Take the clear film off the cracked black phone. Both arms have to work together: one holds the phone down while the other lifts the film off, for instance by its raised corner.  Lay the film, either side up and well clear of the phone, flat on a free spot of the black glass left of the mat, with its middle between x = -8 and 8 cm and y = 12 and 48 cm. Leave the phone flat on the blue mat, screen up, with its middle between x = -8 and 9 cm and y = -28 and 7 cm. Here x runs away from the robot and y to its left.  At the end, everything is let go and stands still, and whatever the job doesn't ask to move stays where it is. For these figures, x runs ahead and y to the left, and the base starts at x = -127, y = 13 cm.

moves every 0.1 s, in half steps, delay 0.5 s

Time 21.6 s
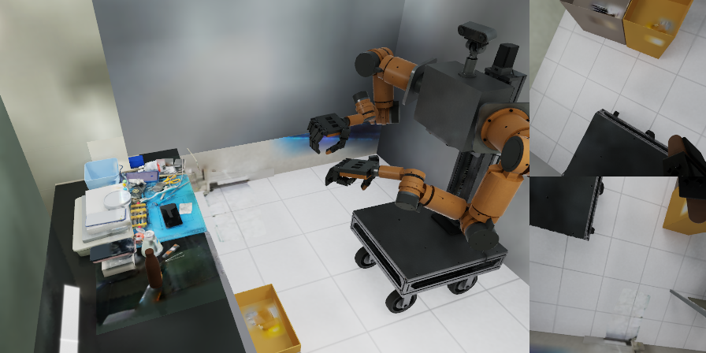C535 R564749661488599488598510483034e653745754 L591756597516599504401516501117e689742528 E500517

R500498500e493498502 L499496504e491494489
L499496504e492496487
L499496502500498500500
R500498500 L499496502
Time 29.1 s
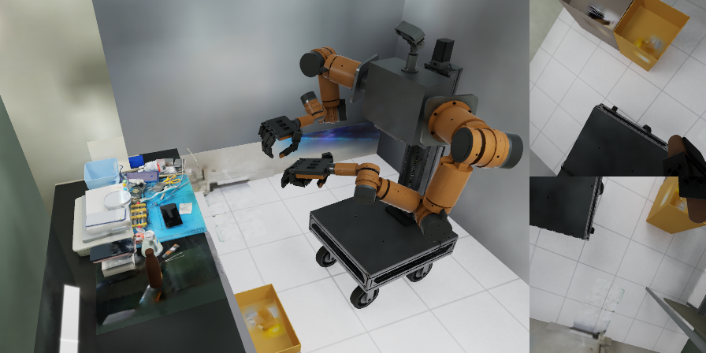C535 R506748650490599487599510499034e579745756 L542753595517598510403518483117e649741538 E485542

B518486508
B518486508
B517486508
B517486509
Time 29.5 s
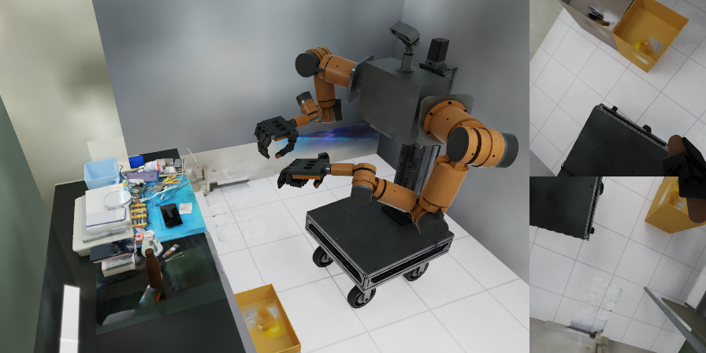C535 R502748649490599486599510500034e573745756 L538753594516598510403518481117e646741539 E485542

B517486509
B517486509
B517486509
B517486509
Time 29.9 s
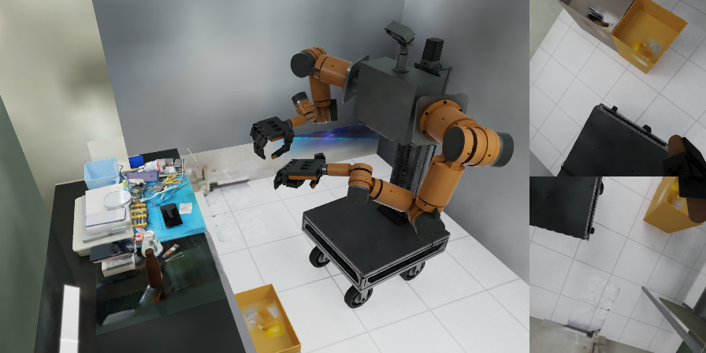C535 R497748648490599486599510502034e567745756 L534753593516598510404518480117e642741539 E485542

B517486509
B517487509
B517487508
B517487508
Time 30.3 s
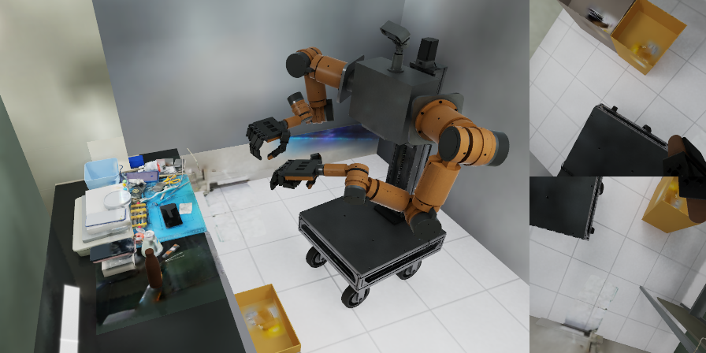C535 R492748646490599486599510503034e561745755 L530753592516598511404518479117e639741540 E485542

B517486509
B517486509
B517486509
B517486509
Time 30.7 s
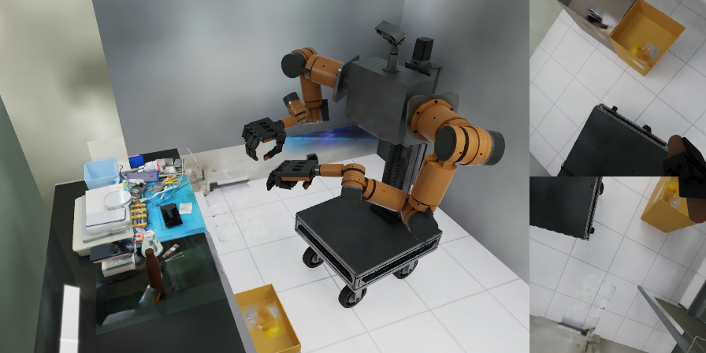C535 R488748645490599486599510505034e554745755 L526753591516598511404518478117e636741540 E485542

B517486509
B517486508
B517486508
B517486509
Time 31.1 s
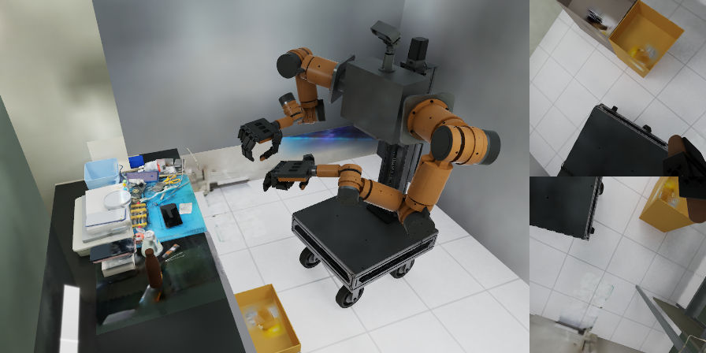C535 R483748643491599486599510506034e548745754 L523753590516598511405518476117e633741541 E485542

B517486509
B517486509
B517486509
B517486509
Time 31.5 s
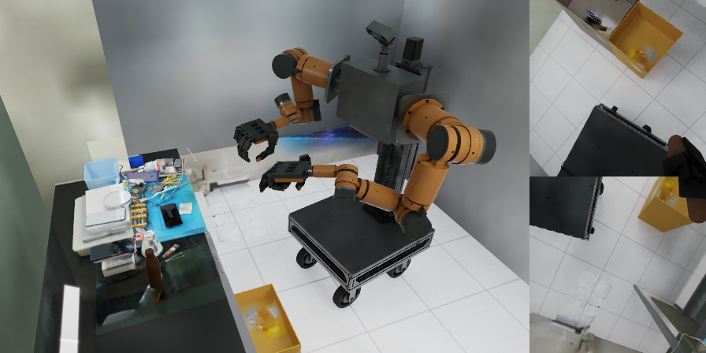C535 R478748641491599486599510507034e542745753 L519753589516598511405518475117e630741541 E485542

B517486509
B517486508
B517486508
B517486509
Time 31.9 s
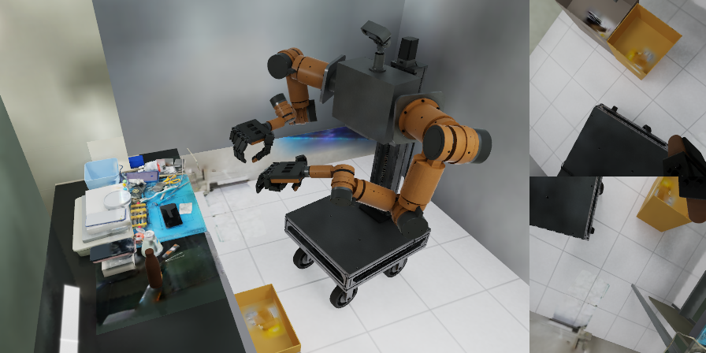C535 R474748640491599486599510509034e536745752 L515753587515598511405518474117e626741541 E485542

B517486509
B517486509
B517486509
B517486508
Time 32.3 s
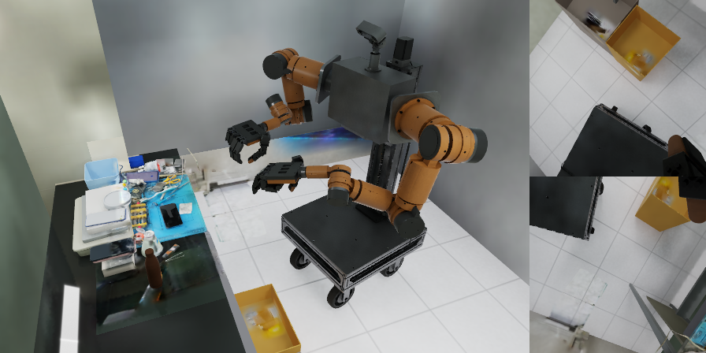C535 R469748638491599486599510510034e530745751 L511753586515598512406518472117e623741542 E485542

B517486508
B517486508
B517486509
B517486509
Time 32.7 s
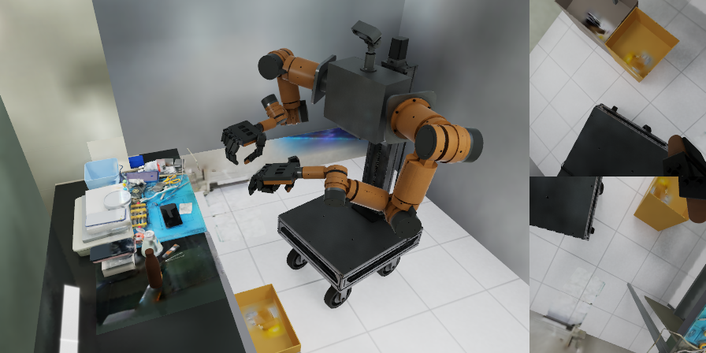C535 R465748636491599485599510511034e524745750 L507753585515598512406518471117e620741542 E485542

B517486509
B517486509
B517486509
B517486509
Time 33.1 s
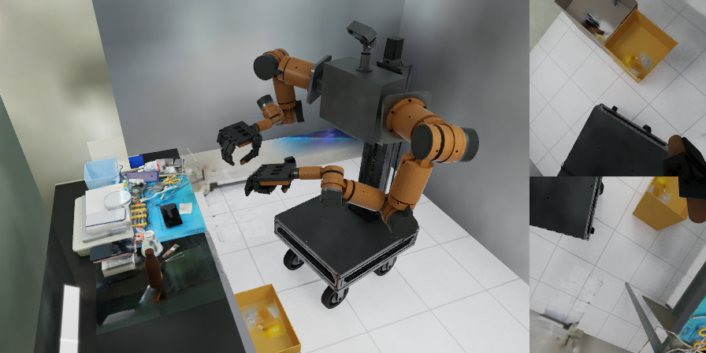C535 R460748634492599485599510512034e518745749 L503753584515598512406518470117e617741542 E485542

B517486509
B517486508
B516486508
B516486509
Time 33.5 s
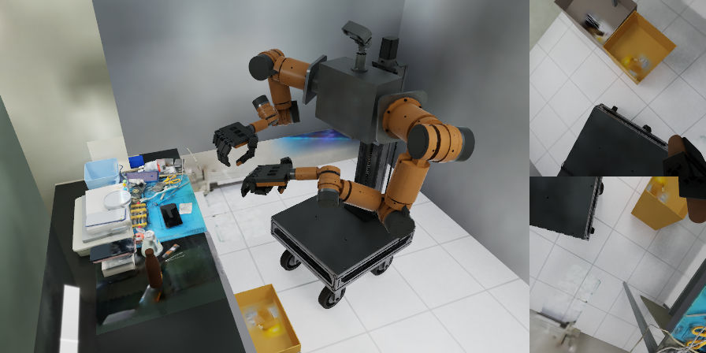C535 R456748632492599485598510514034e512745748 L499753582515598512407518469117e613741542 E485542

B516486509
B517486509
B517486509
B517486508
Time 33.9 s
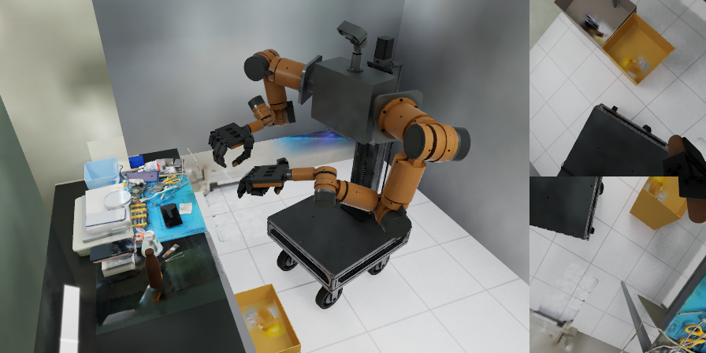C535 R451748630492599485598510515034e506745746 L496753581515598512407518467117e610741542 E485542

B517486508
B517486509
B517486509
B517486509
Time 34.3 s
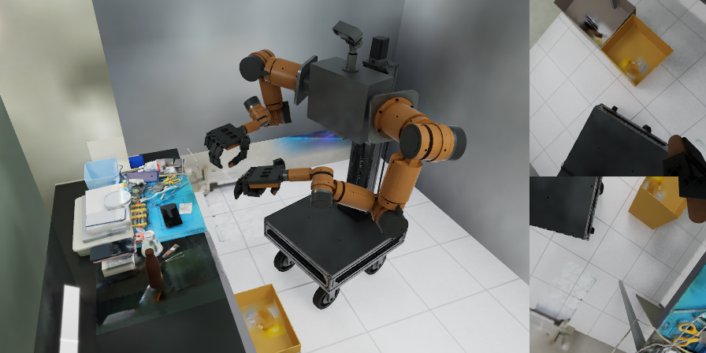C535 R447748628492599485598510517034e500745745 L492753579515598513408518466117e607741542 E485542

B517486509
B517486509
B516486509
B516486508
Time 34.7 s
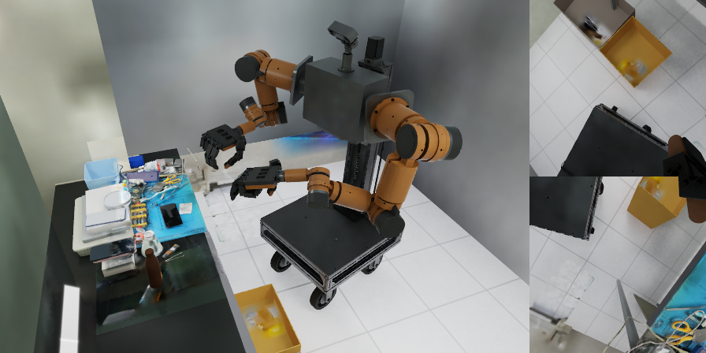C535 R443748626492599485598510518034e494745744 L488753578514598513408518465117e604741542 E485542

B516487508
B517487508
B517486509
B517486509
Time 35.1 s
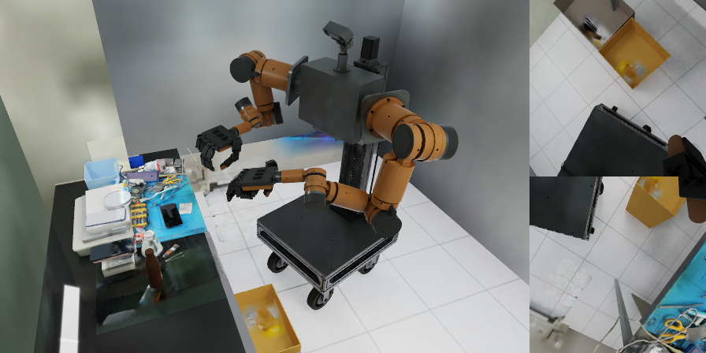C535 R438748623493599485598510519034e488745742 L485753576514598513409518464117e601741542 E485542

B517486509
B517486509
B517486509
B516486509
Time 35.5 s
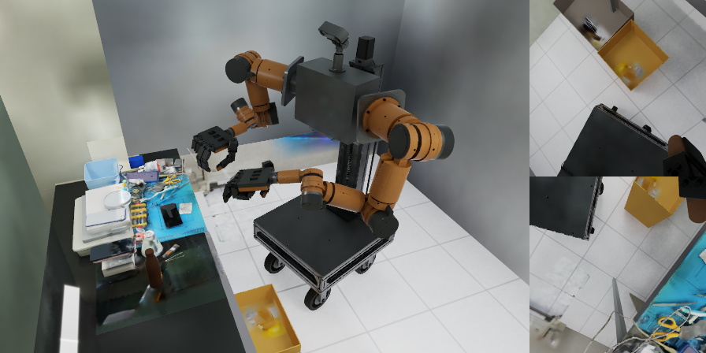C535 R434748621493599485597510520034e482745740 L481753574514598513409518462117e597741542 E485542

B516486509
B516486508
B516486508
B517486509
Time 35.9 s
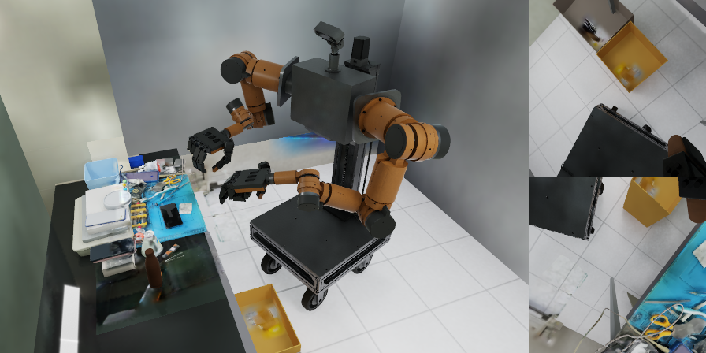C535 R430748619493599485597510522034e476745739 L477753572514598513410518461117e594741542 E485542

B517486509
B517486509
B517486509
B516486509
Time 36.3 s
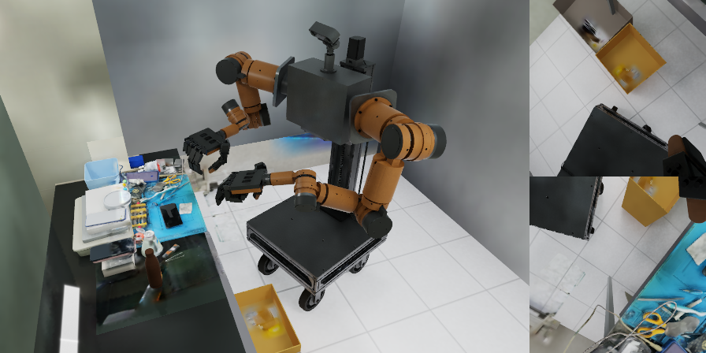C535 R426748616493599484597510523034e471745737 L474753571514598514410518460117e591741542 E485542

B516486509
B516486509
B516486508
B517486508
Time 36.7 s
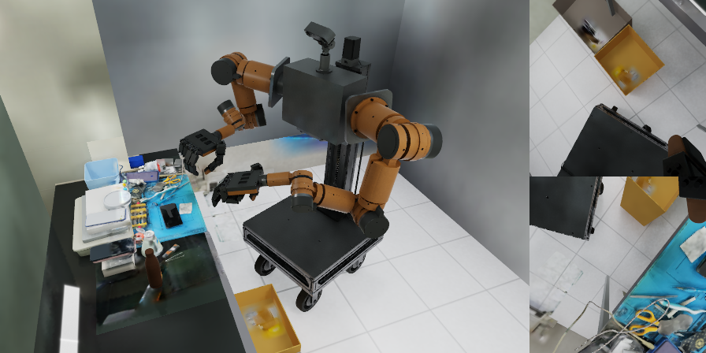C535 R421748614493599484596510524034e465745735 L470753569513598514411518459117e588741541 E485542

B517486508
B517486509
B517486509
B516486509
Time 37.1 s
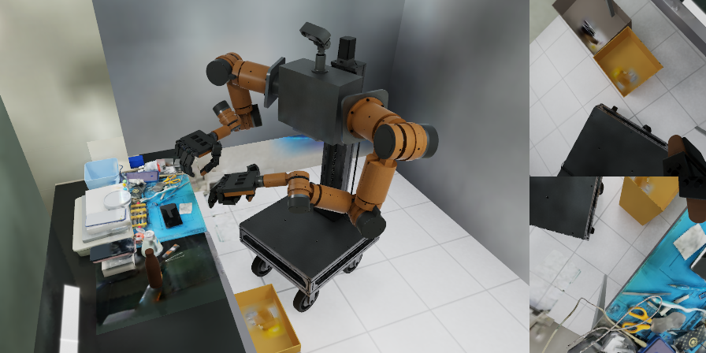C535 R417748611494599484596510526034e459745733 L467753567513598514411518457117e585741541 E485542

B516486509
B516486509
B516486509
B517486508
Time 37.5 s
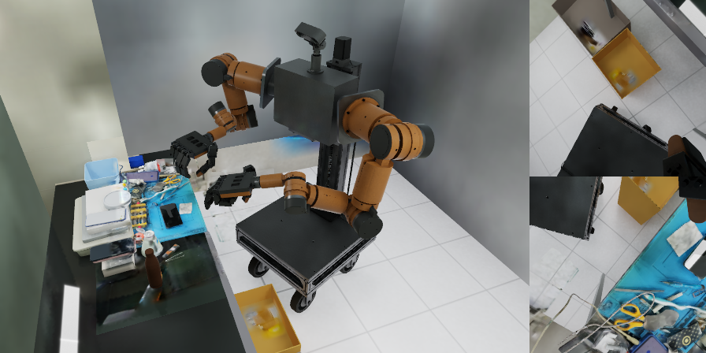C535 R413748609494599484596510527034e453745731 L463753565513598514412518456117e581741541 E485542

B517486508
B517486508
B516486509
B516486509
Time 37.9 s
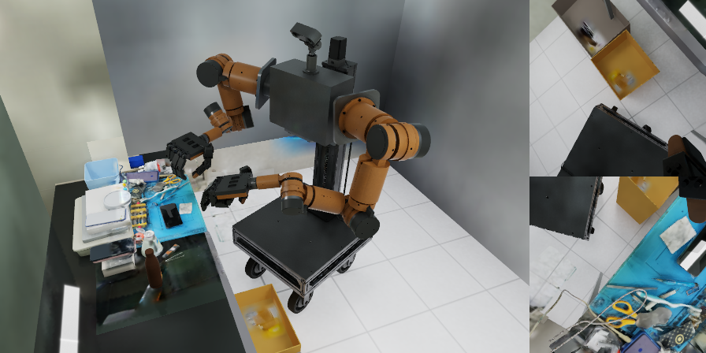C535 R409748606494599484595510528034e447745729 L460753563513598514412518455117e578741540 E485542

B512489507
B508492505
B504494503
hold
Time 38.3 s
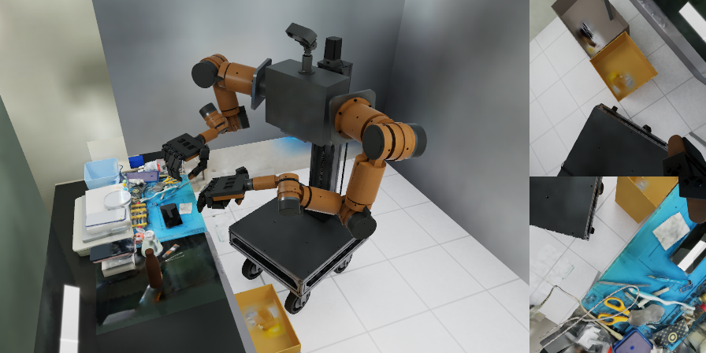C535 R405748603494599484595510530034e442745726 L456753561513598514413518454117e575741540 E485542

hold
hold
hold
R498500499 L491504504
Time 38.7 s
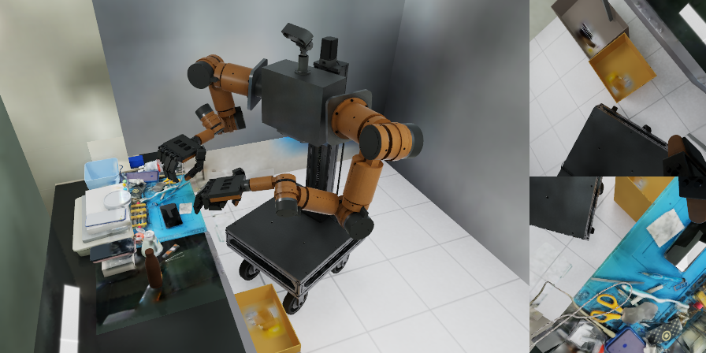C535 R402748601494599484595510531034e437745725 L453753559513598515414518453117e573741540 E485542

R495504497499502497500 L480508507
R493504496e457504493 L477510507
R496502500e444506492 L488506504
R495500497 L487506506
R493504496 L479510508500498500500
R490506497e458500491 L478510510
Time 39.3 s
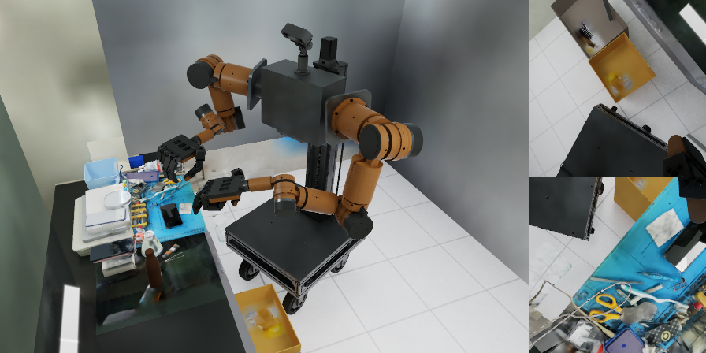C535 R401748601495599484595510531034e436745724 L452754560513598515414518453117e572741540 E485542

R491506495498502499500e447500487 L479510508e486492492
R491504495 L477510507500498500500e486492489
R492506498 L477512507
R493506496501502498500e463498487 L479512508
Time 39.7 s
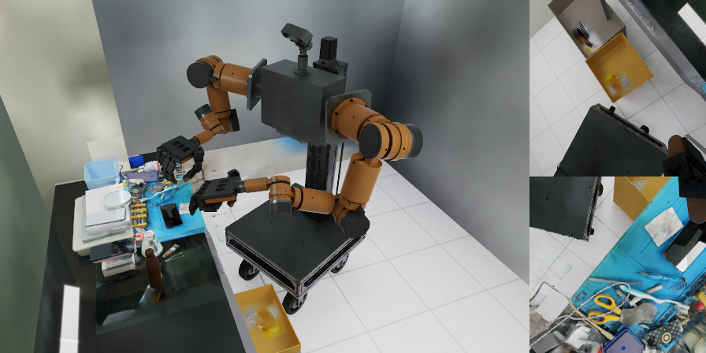C535 R400749600496599484595509530034e428746723 L448756561512598515414518452117e569739540 E485542

R491506495e456496483 L479510508
R490504494 L477510507500498500500
R489508496498502499500 L477512507
R489508496 L478512510
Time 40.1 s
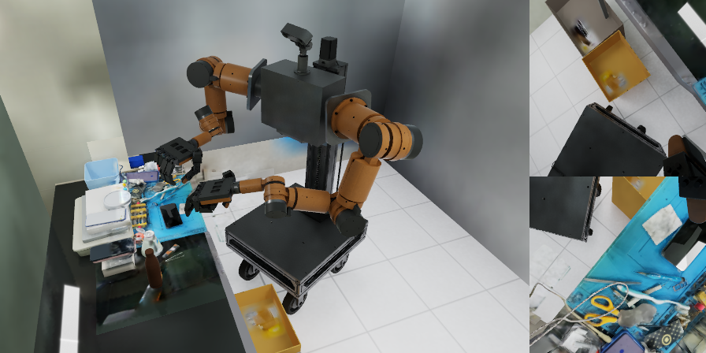C535 R399751599496598483595509529034e421746721 L443759562512598515415518451117e566738540 E485542

R489508496e468496488 L479512508
R490508494500502500500e464494486 L479512508
R490506494 L479512508500498500500
R493504496500502500500 L484508507
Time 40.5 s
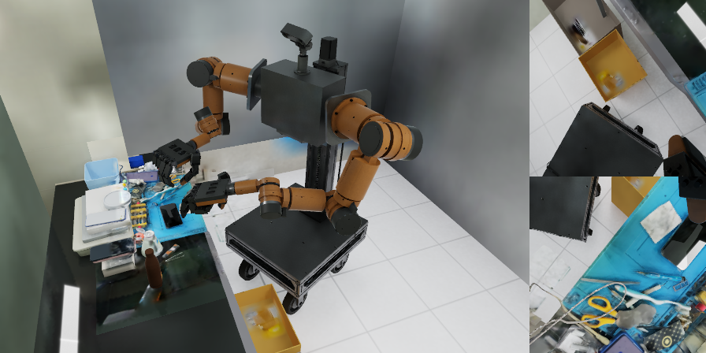C535 R397752598497598483596508528034e416746719 L438761564512598515415518450117e563736541 E485542

R489508496499502497500 L484510507
R484514492e477496491 L481516508
R482514491499504497500e476494490 L483516506
R482514491 L481516505500498500500
